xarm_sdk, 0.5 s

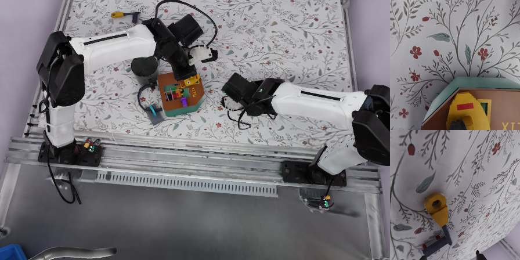R 241 -194 73, 59 -17 -79, 80 28 53, 40. L 290 25 86, 11 -32 -94, -95 -32 0, 0. Camera -154 -21 854, 31 2 -95, 8 -100 1
right.set_servo_cartesian([240.8, -194.5, 73.0, 146.2, 17.7, 98.0])
right.set_gripper_position(365)
left.set_servo_cartesian([289.7, 25.1, 86.1, 179.7, -19.9, -71.0])
left.set_gripper_position(0)

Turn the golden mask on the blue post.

right.set_gripper_position(377)
left.set_servo_cartesian([283.2, 23.4, 85.6, 179.9, -19.9, -75.0])
